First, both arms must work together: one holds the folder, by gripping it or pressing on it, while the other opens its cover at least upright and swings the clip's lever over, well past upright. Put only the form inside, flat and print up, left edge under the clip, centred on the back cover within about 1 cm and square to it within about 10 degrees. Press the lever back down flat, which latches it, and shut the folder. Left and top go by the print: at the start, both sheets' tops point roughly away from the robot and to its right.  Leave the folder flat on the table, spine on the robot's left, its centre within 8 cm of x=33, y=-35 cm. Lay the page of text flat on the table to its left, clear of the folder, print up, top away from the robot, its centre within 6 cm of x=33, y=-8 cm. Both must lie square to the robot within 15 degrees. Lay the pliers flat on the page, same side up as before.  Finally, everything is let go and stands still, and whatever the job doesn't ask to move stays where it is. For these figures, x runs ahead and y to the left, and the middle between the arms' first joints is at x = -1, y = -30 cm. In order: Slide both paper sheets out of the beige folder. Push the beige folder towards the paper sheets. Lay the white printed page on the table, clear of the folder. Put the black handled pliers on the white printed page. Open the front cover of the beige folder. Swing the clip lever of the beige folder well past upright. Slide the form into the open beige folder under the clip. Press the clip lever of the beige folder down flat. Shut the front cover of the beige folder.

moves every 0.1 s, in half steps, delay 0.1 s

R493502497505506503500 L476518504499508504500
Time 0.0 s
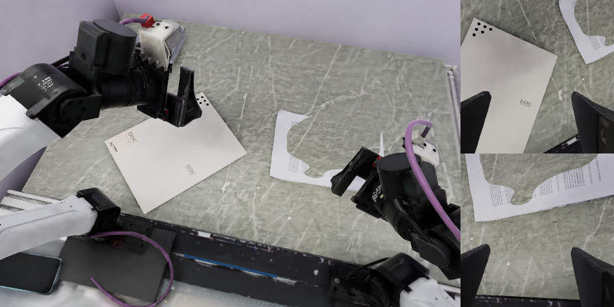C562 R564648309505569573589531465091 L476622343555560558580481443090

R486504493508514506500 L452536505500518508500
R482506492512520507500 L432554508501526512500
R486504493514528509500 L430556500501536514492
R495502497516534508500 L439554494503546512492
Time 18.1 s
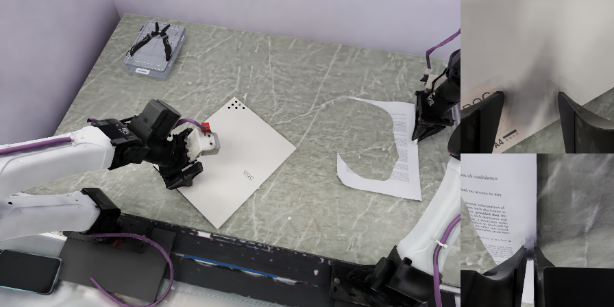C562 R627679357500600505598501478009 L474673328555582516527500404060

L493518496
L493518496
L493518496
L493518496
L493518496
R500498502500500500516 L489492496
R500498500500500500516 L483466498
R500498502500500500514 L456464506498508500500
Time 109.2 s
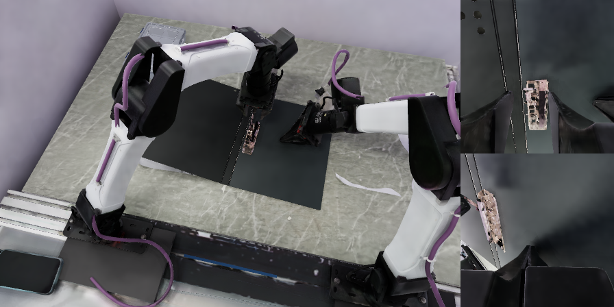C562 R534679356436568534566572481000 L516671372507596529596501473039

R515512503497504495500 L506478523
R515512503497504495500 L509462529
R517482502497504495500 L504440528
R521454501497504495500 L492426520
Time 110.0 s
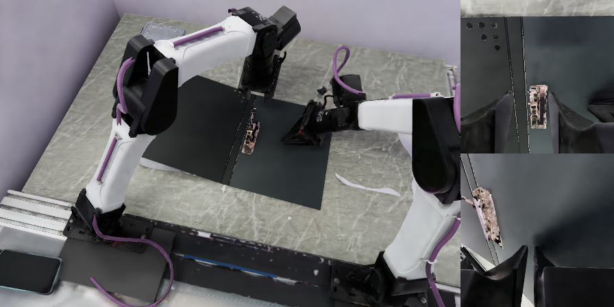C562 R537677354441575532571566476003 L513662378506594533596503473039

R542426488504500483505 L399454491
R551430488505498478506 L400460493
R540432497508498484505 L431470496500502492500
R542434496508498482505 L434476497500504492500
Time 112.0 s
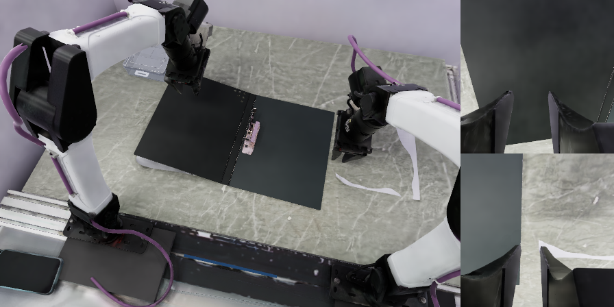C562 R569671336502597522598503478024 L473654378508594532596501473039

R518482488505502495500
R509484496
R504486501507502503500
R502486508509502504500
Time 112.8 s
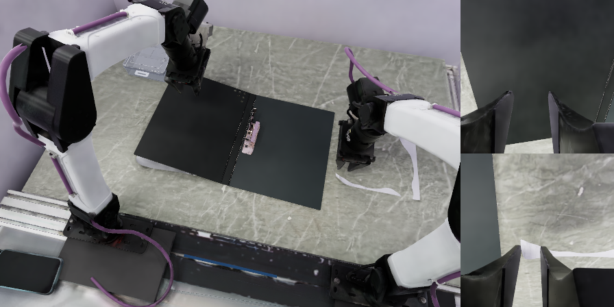C562 R572675333508598520598497479024 L473654377508595532596501473039

R498478511508502506500
R498478509507502504500
R498478509507502504500
R497478507507500504500
R497478507505500505500
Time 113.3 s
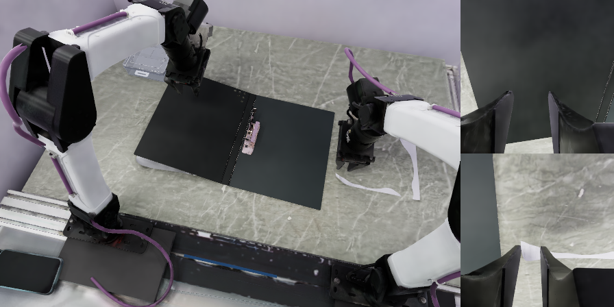C562 R572675333508598521598497479024 L473654377508595531596501473039

R496480507505500505500
R497488505
R499494502
R500496502
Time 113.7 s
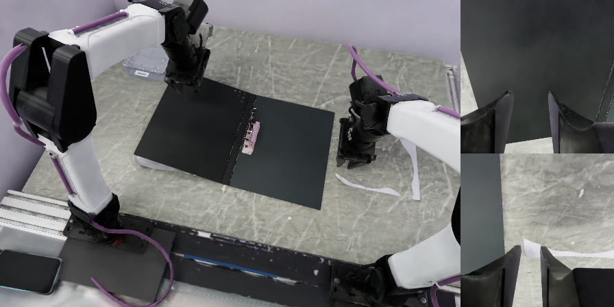C562 R571673334506597523598499479024 L473654377508595531596501473039

R500496502
R500496502
hold
hold
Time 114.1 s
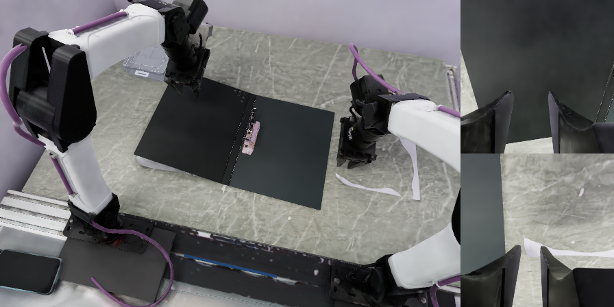C562 R571672334505597523598500479024 L473654377508595531596501473039

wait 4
R499512502500500500506
R497520505500500500506
R497526507500500500505
R497526507
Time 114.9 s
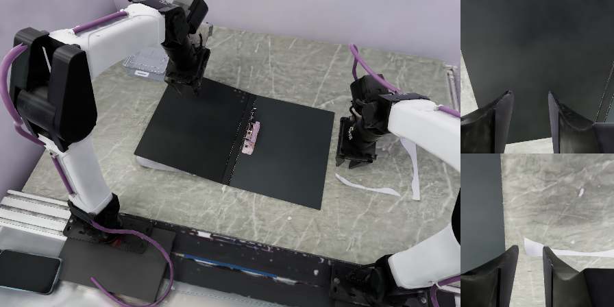C562 R571672334505597524598500479029 L473654377508595531596501473039

R499532502
R498538499
R499542496
R498546492
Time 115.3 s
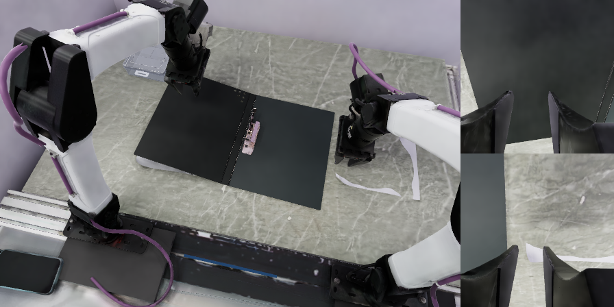C562 R571673336505597526598500479029 L473654377508595531596501473039

R499548488
R499542486494500499500
R499536488
R499532488
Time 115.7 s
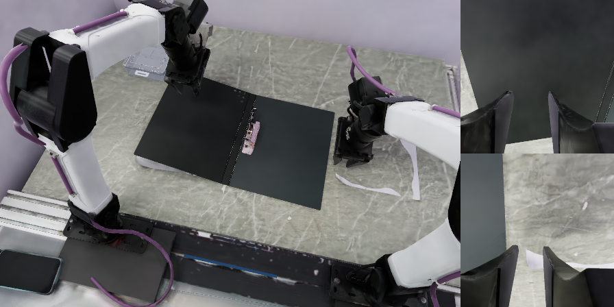C562 R571675336505596526598500479029 L473654377508595531596501473039

R499532486
R499532486494500499470
R500532484494500499470
R500528484494500499480
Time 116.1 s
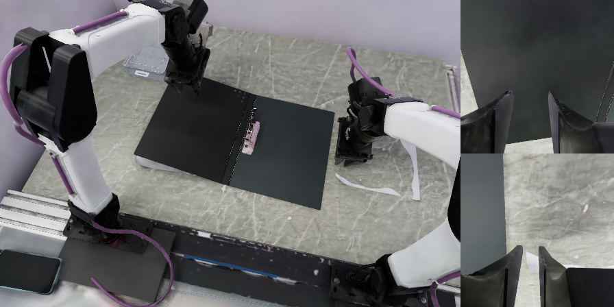C562 R571676336505596526598500479010 L473654377508595531596501473039

R498516492
R498504500
R499498504
hold
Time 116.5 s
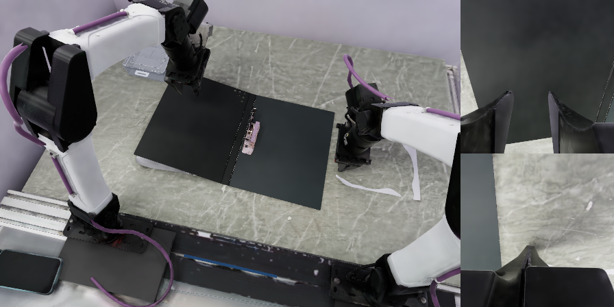C562 R571679334505597523598500479000 L473654377508595531596501473039

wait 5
R500488500
R500478500
R500480500500502500528
R500480500500500500528
R500480502500500500524
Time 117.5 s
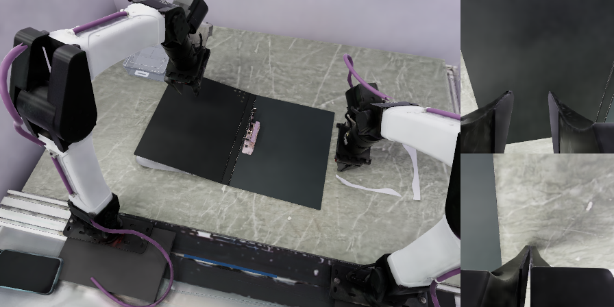C562 R571679334505597523598500479014 L473654377508595531596501473039

R500480502
R499480504
R499480504
R499482504
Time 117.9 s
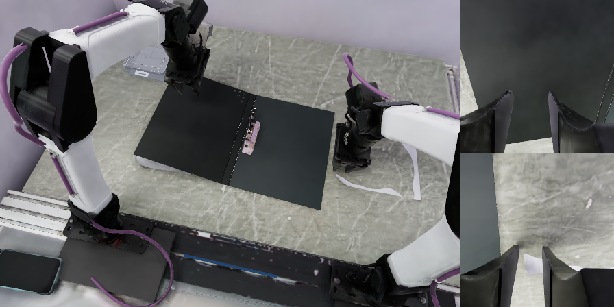C562 R571678334505597522598499479027 L473654377508595531596501473039

R500494502
R502502500
R502506500
R502514500
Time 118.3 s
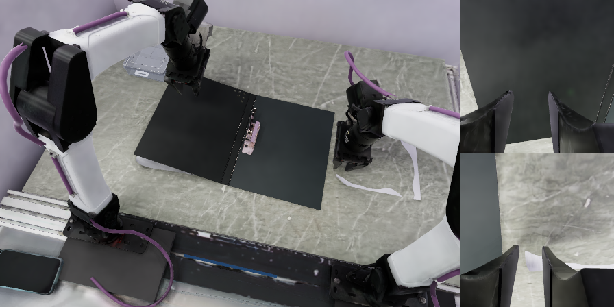C562 R571677334505597523598500479027 L473654377508595531596501473039

R500518500
R500520498502498500500
R499520496
R501520494
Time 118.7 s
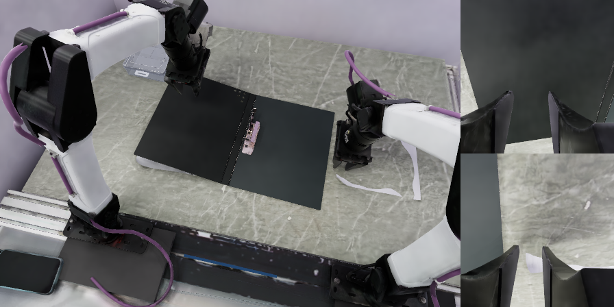C562 R571677335505597524598500479027 L473654377508595531596501473039

R502520491
R502520491
R502518491498498499472
R501512496498498499472
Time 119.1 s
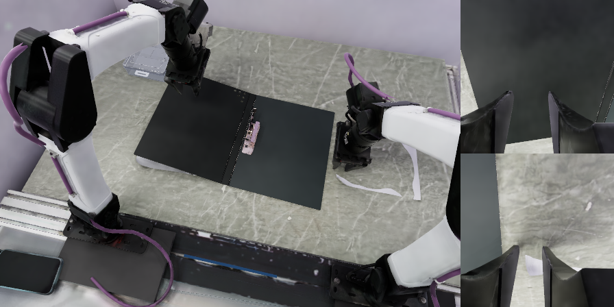C562 R571679335505597524598500479023 L473654377508595531596501473039

R502506500500498500482
R502506500498500500492
R501506498498500500492
R500504498498498500492
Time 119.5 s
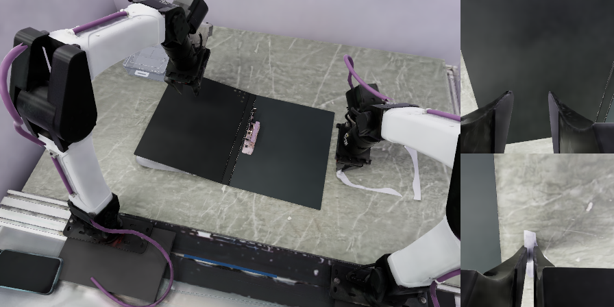C562 R571679334505597524598500479009 L473654377508595531596501473039

R500504498
R500504498
R500504498
R500504498
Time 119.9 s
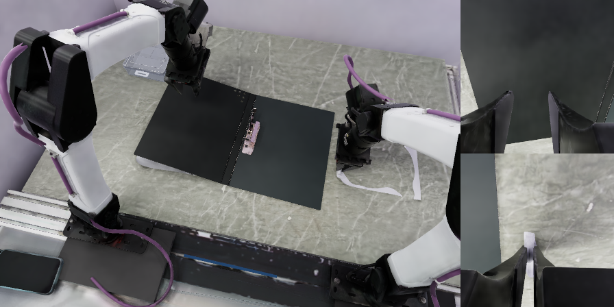C562 R571679334505597524598500480009 L473654377508595531596501473039

R500504498
R500504498
hold
hold
R500504498
hold
R500504498
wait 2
R497478497498512500492
R493454496498522500492
R476438487498528500492
R461424484500532498492
